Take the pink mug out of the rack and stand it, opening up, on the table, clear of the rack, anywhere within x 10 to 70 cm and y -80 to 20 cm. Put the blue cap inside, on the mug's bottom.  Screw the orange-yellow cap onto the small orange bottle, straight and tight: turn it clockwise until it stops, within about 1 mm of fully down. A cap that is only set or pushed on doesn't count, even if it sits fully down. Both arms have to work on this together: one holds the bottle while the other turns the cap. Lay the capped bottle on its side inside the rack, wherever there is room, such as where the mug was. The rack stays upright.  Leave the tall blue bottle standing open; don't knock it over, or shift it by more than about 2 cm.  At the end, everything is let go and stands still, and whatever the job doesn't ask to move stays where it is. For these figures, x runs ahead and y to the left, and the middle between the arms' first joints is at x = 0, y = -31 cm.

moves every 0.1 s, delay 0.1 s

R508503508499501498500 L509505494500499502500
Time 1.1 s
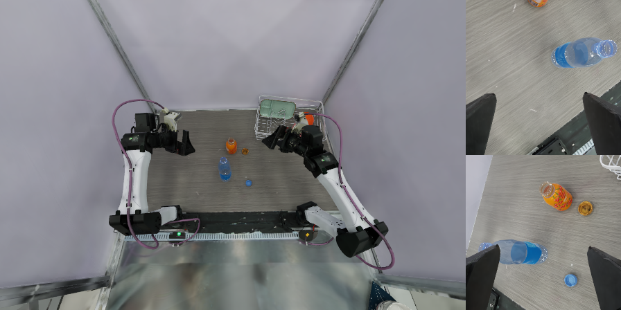C560 R536666369446536576576560525087 L447668362553568551583471452087

R515506516498503496500 L518510487499498503500
R523508524498504493500 L528514481499497505492
R525506528498503492500 L530511480502495505492
R524501528500502491500 L528509484503492505494
R525497528501501491500 L527510487503490505494
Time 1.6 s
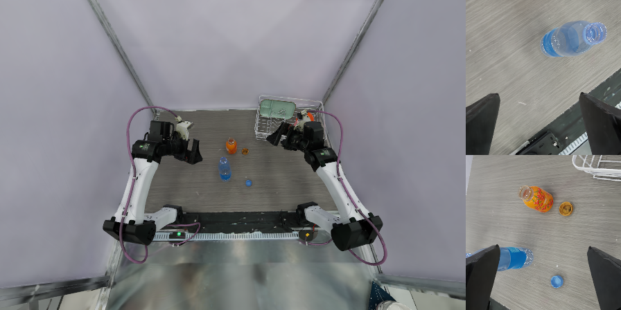C560 R544673376454544577581557516087 L457674353551573546582474450080

R525495527502501491500 L527511490503489505494
R526494529502501491500 L529512490503488505500
R518494521502500493500 L518506497503488503500
R519496521502500492500 L518505498504487502494
R520496523502500492500 L520506497504486502494
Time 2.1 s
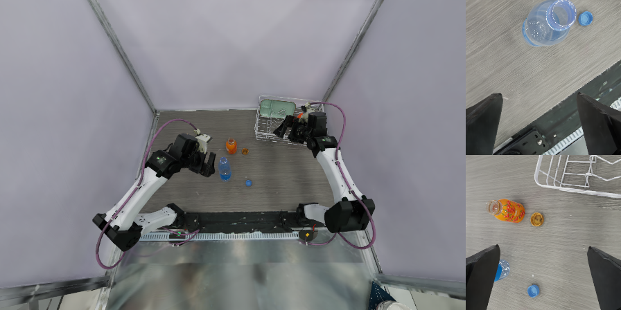C560 R554676387462552577586550510087 L469681343543578545585481450074

R526496530502502490500 L529511491504488504500
R521496525502501492500 L524507494503490502500
R521497524501501492500 L522508497503488502495
R524497525501502491500 L522509497503486502495
R529496531501503490500 L530512490503488503500
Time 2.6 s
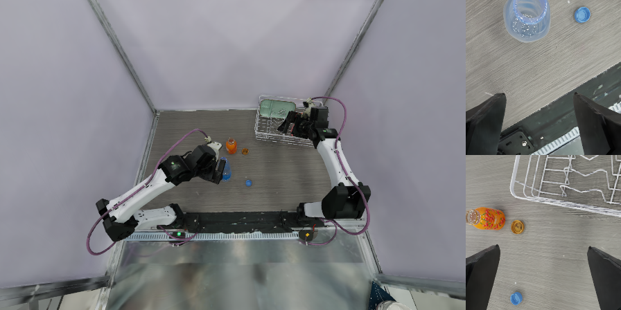C560 R561680395467556576590543506087 L478686337535581547588488455066

R523496525501503491500 L525509493503490502500
R524499524501503491500 L524509495503489501494
R526498525500504490500 L525507495504488501494
R531498531500504489500 L532510491504489502500
R527497525501504490500 L527505493504492500500
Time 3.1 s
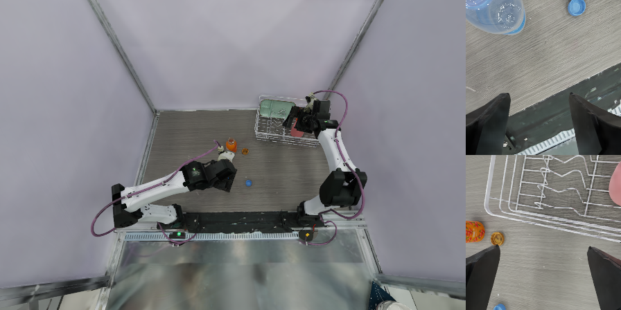C560 R570682405475561575593536502087 L488694330526584547591495458059

R527500524500504490500 L527503499504491499495
R527500524500504490500 L529503503504490498495
R532498532500505489500 L537509502504491499500
R527498525500504490500 L531507501504493499500
R527500523499504490500 L529509509504494497500
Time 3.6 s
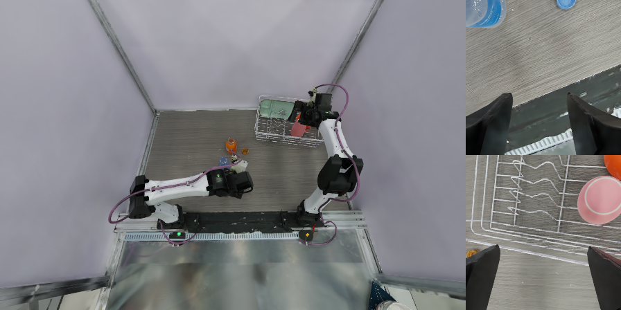C560 R579686415485565575596527496087 L498703325517587547593502463055

R528500524499504490500 L529509518505494495500
R533499531499505489500 L535515523505494495500
R528499524500504490500 L530510521505495496500
R528502521499504490500 L527510527505495495500
R527501520498504490500 L525508532505496493500
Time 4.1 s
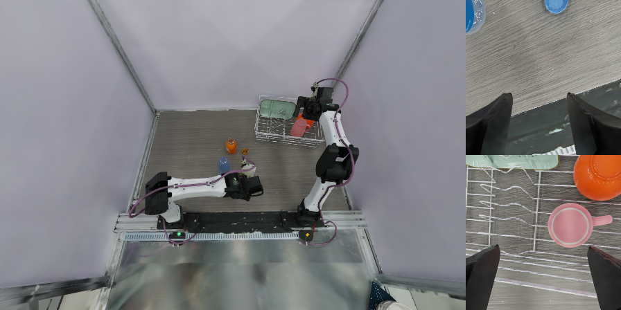C560 R588690425494568573598519491087 L505713327512588547593506465055

R529497526499504489500 L525510537506497493500
R527498524499504490500 L522511532505498495500
R524501517498504491500 L519511526504500496500
R521500513498504492500 L516509522504501497500
R519497512499503493500 L513508520503501497500
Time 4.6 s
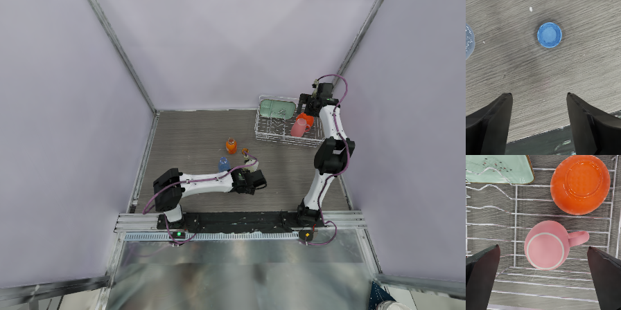C560 R595693433502570571599510487087 L511719336514586549595503469055

R518495511500503494500 L511508518503501498500
R516495509500502494500 L509507515
R514495507500502494500 L508506513
R513495507500502495500 L506506512
R512495507500502495500 L505506512
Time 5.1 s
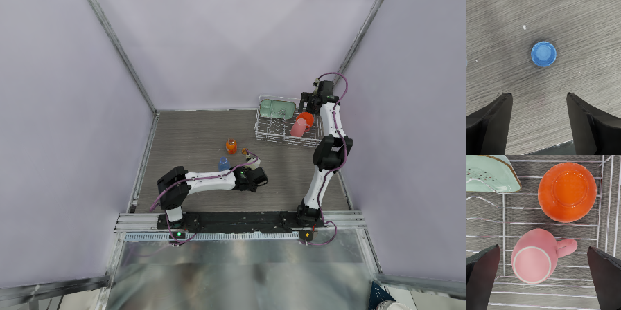C560 R600694437506571570599506485087 L514723340516585550595501468055

R512495508500502495500 L505506512
R512495506500502495500 L504505511
R510495504501502496500 L503504509
R508494502501501497500 L503502507
R507493501501501497500 L502500506
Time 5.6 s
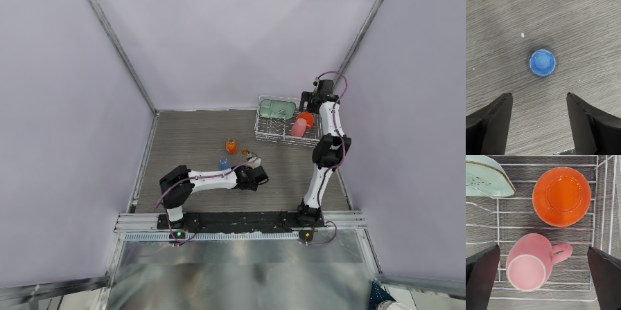C560 R601695439508572569599504484087 L515724342516585550595501468055

R506493501501501497500 L501501506
R506493502501501497500 L501501506
R505493502501501497500 L501500506
R504494502 L501500505
R502498500 L501500504
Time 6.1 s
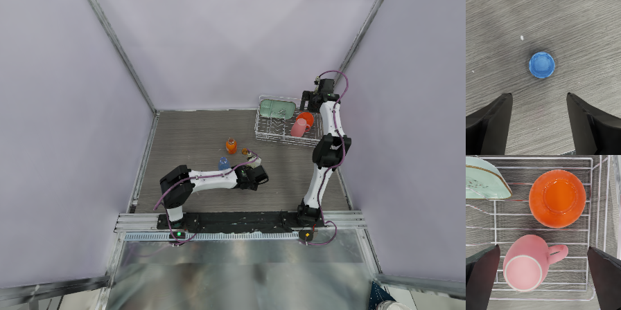C560 R603693439510571570599502483087 L515725343516585551595501468055

R501502499 L501499502
R500503500 L501498502
R500502500 L500498502
R500502500 L500498502
L500498501
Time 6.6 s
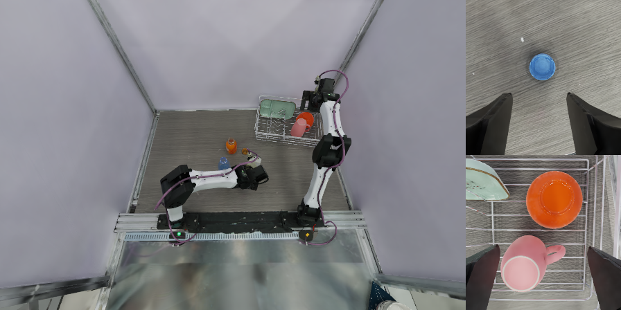C560 R603693439511571569599501483087 L515725343516585551595501468055

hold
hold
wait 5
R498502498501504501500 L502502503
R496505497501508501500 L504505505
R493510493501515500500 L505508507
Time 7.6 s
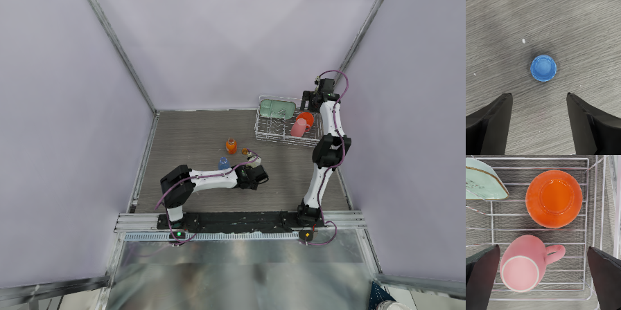C560 R603694439512572569598501482087 L515725344516584551595502468055

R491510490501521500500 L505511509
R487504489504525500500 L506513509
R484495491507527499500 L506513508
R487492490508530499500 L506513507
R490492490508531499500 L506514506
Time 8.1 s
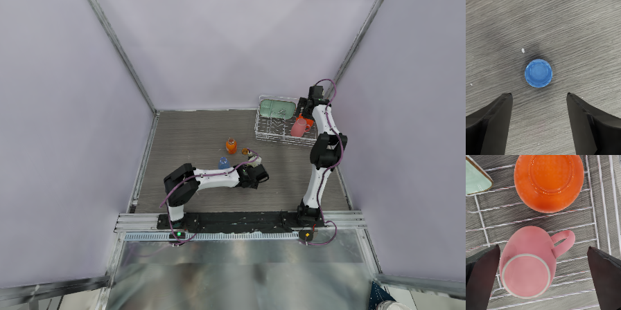C560 R601705435527575560592498461087 L516729346515584552595502469055

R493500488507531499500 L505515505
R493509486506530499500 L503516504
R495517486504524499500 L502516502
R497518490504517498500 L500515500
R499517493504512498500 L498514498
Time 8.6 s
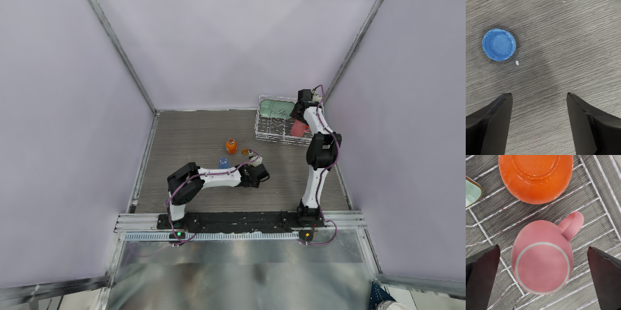C560 R598709432544573552576499435087 L519732349517583553595501469055

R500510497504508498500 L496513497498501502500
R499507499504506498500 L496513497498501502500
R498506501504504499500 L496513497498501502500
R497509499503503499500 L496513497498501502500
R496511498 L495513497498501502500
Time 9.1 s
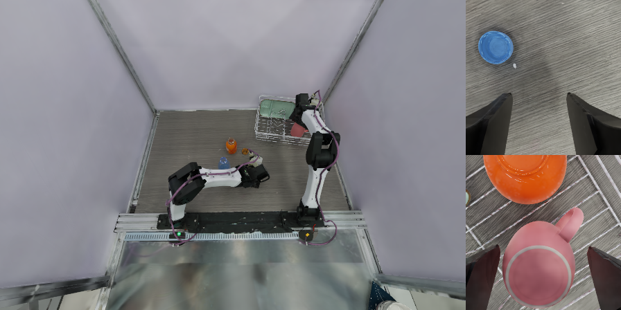C560 R599714431548572550572500430087 L519733349517583553595500469055

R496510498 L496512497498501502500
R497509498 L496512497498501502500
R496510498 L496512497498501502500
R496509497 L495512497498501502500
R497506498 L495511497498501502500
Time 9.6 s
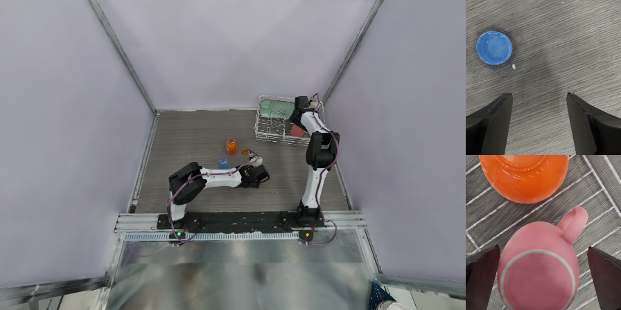C560 R599717431548572550571501430087 L519734349517583553595500469055

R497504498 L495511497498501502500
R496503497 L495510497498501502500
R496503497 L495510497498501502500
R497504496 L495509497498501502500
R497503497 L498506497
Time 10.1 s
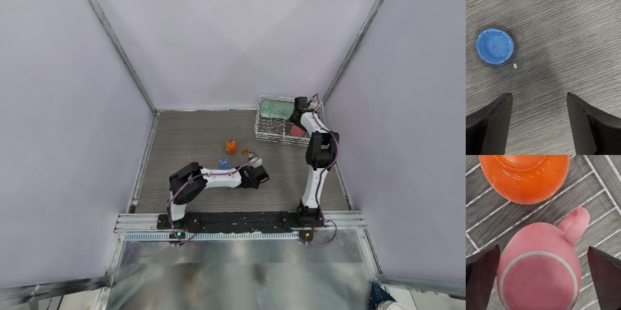C560 R599718431549571550571501430087 L518736349516583553595501469055

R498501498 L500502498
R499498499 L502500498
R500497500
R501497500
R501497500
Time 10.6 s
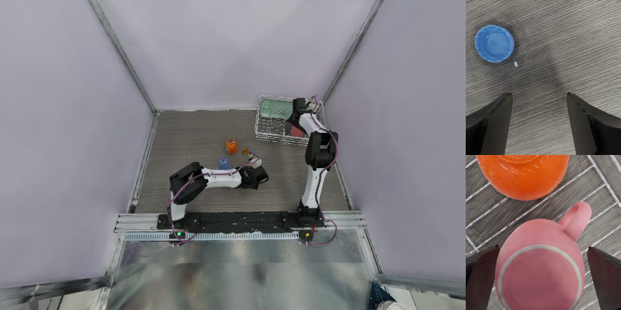C560 R598719430550571550570500429087 L518737348516584552595502468055

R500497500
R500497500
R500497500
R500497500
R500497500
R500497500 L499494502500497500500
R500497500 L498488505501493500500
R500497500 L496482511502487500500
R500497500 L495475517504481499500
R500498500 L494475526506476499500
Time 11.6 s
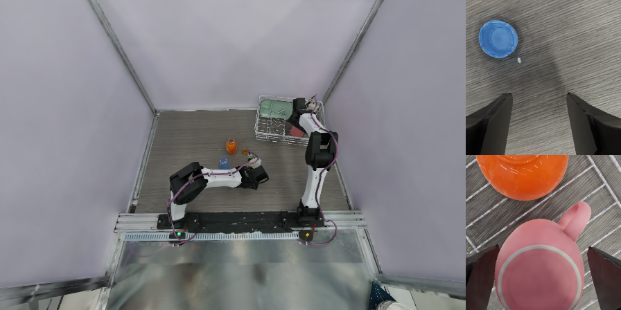C560 R598719430550571550570500429087 L517735348513585551596502471055

R500497500 L488482531507472500500
R500498500 L483491533506472501500
L481495532506473501500
L486494524505479501500
L491496519505484500500
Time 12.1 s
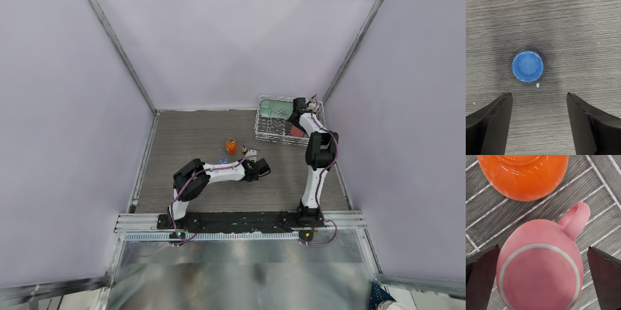C560 R598719430550571550570501429087 L514733358499582557600503498055

L495498515505488500500
L495501514505490500500
L496500513505492500500
L498499513505493500500
L499498511505495499500
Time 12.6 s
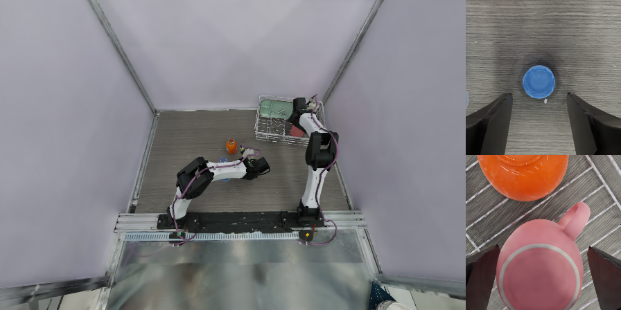C560 R598719430550571550570501429087 L511735361492581557600504508055

L500500511504496499500
L501501511504496498500
L499502510504496499500
L498502508503496500500
L497500507503497500500
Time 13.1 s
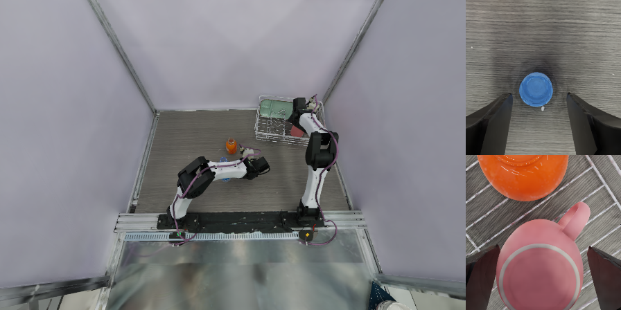C560 R598719430550571550570501429087 L512737362493581558600502509055

L496499506503497501500
L497498506503497501500
L496498505503497501500
L496499505503497501500
L496498505503497501500
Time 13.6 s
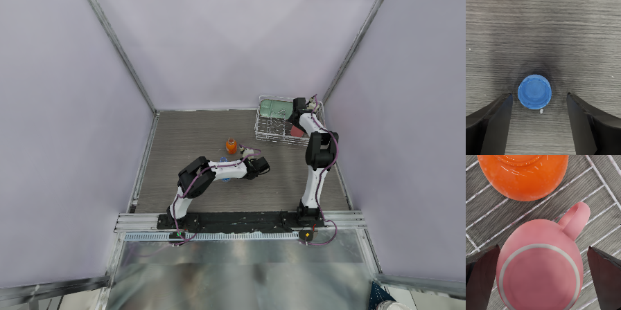C560 R598719430550571550570501429087 L512737363492580559599502510055

L497499504502498501500
L498499502
hold
hold
hold
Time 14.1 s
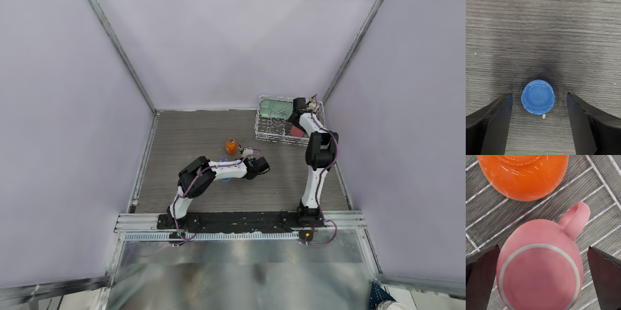C560 R598719430550571550570501429087 L511737364491579561599503512055

hold
R500500500500500500460 L500499499499500500460
R500500500500500500460 L500499499499500500460
R500500500500500500460 L501499500500500500460
R500500500499500500460 L502499500500500499470
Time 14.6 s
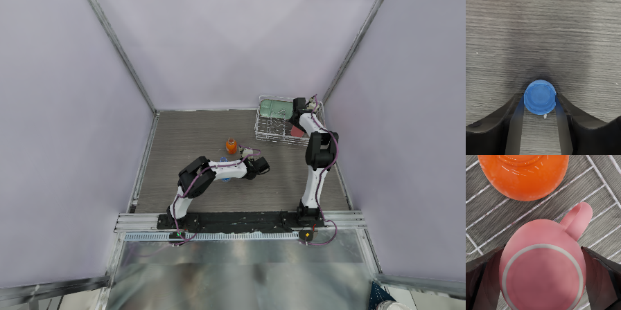C560 R598719430550571550570501429072 L511737364490579560599503512031

R500500500500500500460 L502499500500500499470
R500500500500500500460 L502499500500500499470
L502499500
L502499500
L502499500
L502499500
L502499500
L502499500
L502499500
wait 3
R500488499 L501491500
R499475498 L501482500500502499490
R498460497 L504477504
R497446500 L505474507501503500490
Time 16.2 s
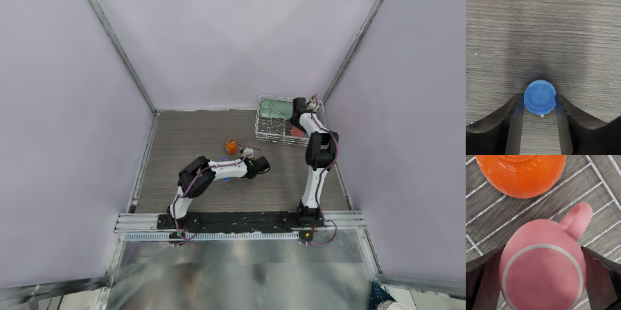C560 R598718429550572548570499429072 L512735364490579561599502513031

R497435504505500499490 L508470510501504499490
R497445505506500499490 L504477508500504500490
R490450498504499503490 L504479511500504501490
R483453492501499507490 L507479515500505502490
R478448490501499510490 L511477518500506502490
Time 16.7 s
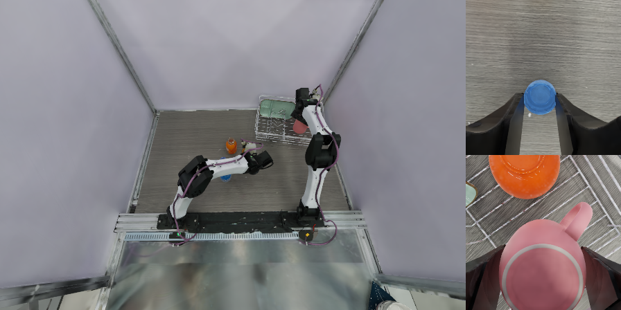C560 R597704428549574547571498429072 L516727368494578563599499511031

R469454489502498515490 L515479524500508502490
R462472484499498519490 L514485526500509504490
R465493482495497518490 L510492521499509505490
R461494480495497521490 L502488518501512504490
R457489483497497523490 L496482515502516503490
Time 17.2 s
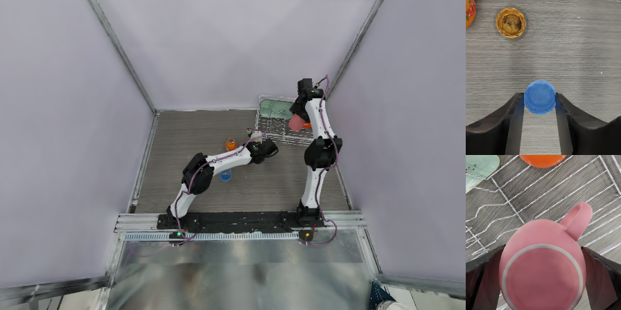C560 R588692423535582545572508431072 L523718379499575566600496506031

R464486490500498519490 L495483511502515501490
R460482489500498521490 L494474512504517498490
R456481488500498524490 L492466512506518496490
R463483490501498520490 L495468508506516496490
R459483489500497523490 L494464509508517495490
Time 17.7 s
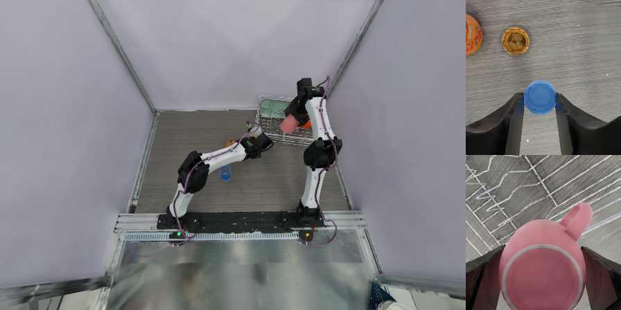C560 R576691417515591540570519431072 L520714383507575566600498491031

R455480488500497525490 L493465509508519495490
R449477487499497529490 L488465507509522495490
R446474487499496531490 L486460509510523494490
R444472489499496532490 L486457508511524493490
R443470491499496533490 L488456507511525493490
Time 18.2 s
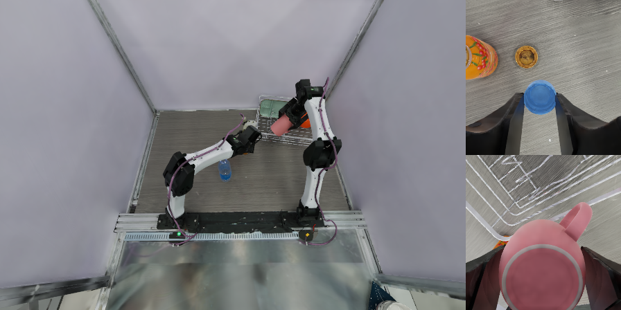C560 R563690412490594533565531430072 L515704387522570568596495474031

R443470493499496534490 L489459505511526494490
R443470494498495535490 L489461504511526494490
R443472496498495536490 L488463503512526494490
R443474497497495536490 L488463502512526494490
R443477500496495537490 L488462501512526494490
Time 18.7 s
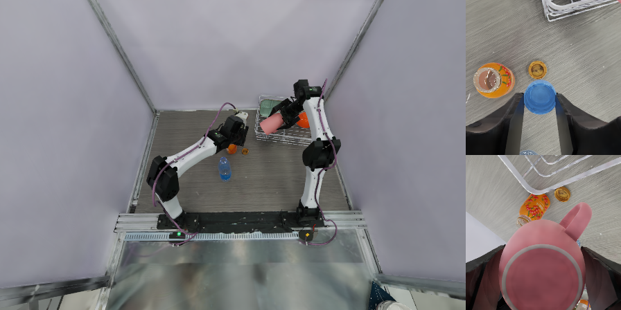C560 R547685409460587528554547430072 L507691391541563566588492453031

R444477501496494537490 L489461500512527494490
R444476503496494538490 L488461499513527494490
R445477504496494538490 L488461499513528494490
R445477504495494539490 L487459498513528493490
R446476504495493539490 L487457498513528493490
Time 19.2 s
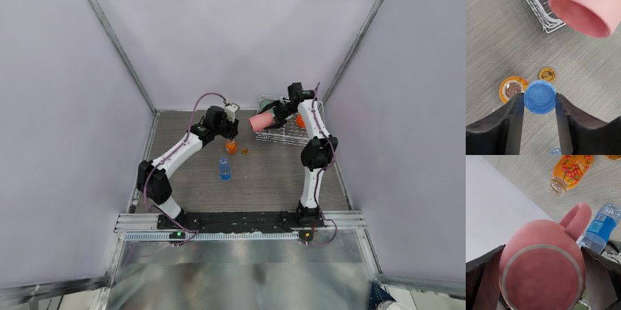C560 R531683409433571521538557427072 L499681394559555559575491434031

R450473504496493538490 L488455497513527493490
R455470503497493536490 L491454496514525493490
R462470502498493532490 L494460493513523494490
R473471500499493526490 L499471490510519496490
R479469498501493523490 L500476491508516497490
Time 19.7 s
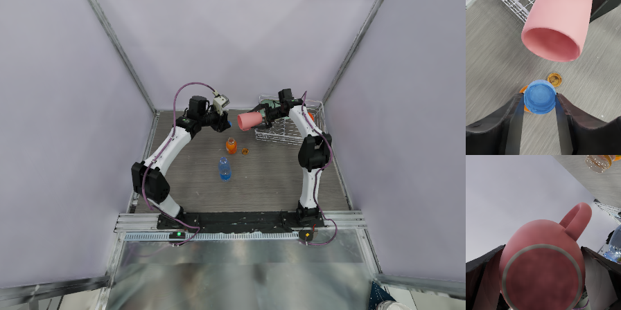C560 R516682411415551516521560423072 L491671398573546551560493420031

R482472497501493521490 L499479492507514497490
R483476495500493519490 L498481495507513497490
R484476493500493517490 L497484497506512497490
R484473492502492517490 L498487497506511497490
R485473491502492517490 L499488497505511498490
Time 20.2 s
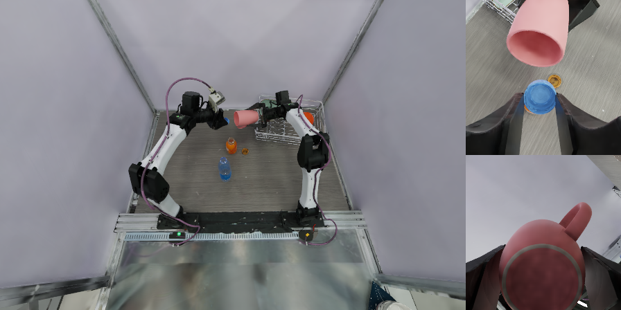C560 R512681413410540516513560421072 L489665397578542546552496415031

R486474490502492516490 L499490497505511498490
R489474490503492514490 L500490498505510498490
R491472489504492513490 L501493497504508498490
R494472489504492511490 L503495496504507498490
R495475488504492510490 L504495496504507498490
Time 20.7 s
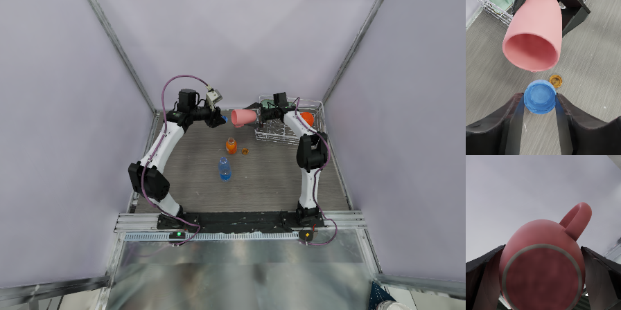C560 R509680414407534515509560420072 L487663397581541543548496413031

R496476487504492509490 L504495497504506498490
R496477487504492509490 L504495497504506498490
R496478487504492508490 L503496498503505498490
R497481488503494507490 L502496499503503499490
R498485490502495505490 L501497500
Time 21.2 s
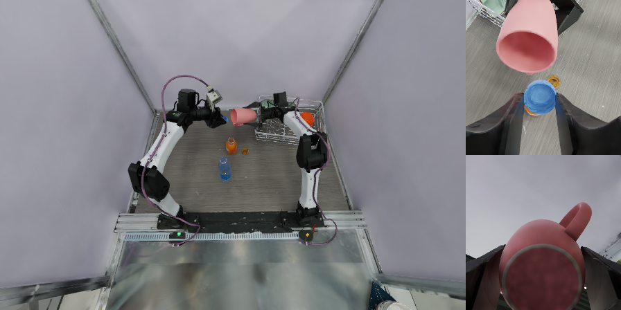C560 R508677413405529513508562422072 L488662396583539540544497410031

R500489493501497503490 L501498501
R500493497
hold
R501502502
R501502503
